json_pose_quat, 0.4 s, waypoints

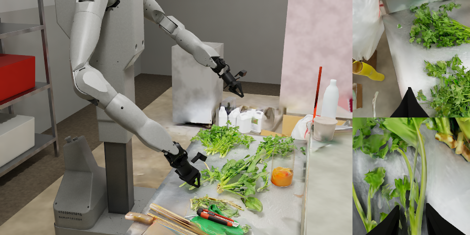R 482 -399 16, 39 36 -85, 67 -74 0, 31. L 640 233 233, 66 -26 -70, -38 -92 -1, 0. Base. Head -17 66. Camera 698 -1953 893, -18 92 -34, 98 19 0
{"right": {"position": [0.482, -0.399, 0.016], "rotation": [0.099, -0.896, -0.347, -0.258], "gripper": 0.031}, "left": {"position": [0.640, 0.233, 0.233], "rotation": [0.070, 0.905, -0.182, 0.379], "gripper": 0.000}, "base": [0.000, 0.000, 0.000], "head": [-0.295, 1.153]}

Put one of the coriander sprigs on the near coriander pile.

{"right": {"position": [0.483, -0.397, 0.018], "rotation": [0.100, -0.896, -0.348, -0.259], "gripper": 0.032}, "left": {"rotation": [0.071, 0.904, -0.182, 0.380]}}
